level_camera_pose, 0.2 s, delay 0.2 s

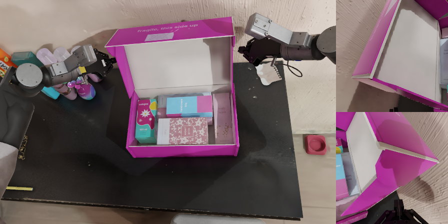R 100 628 473, -65 57 49, 41 -28 87, 0. L -293 624 487, 60 57 56, 26 53 -81, 0. Camera 838, -17 89 42, 98 19 0
R525657368435557549541472587000 L427656372560557556526553419000

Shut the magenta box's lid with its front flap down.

R522657368 L430656372560557556525553419000
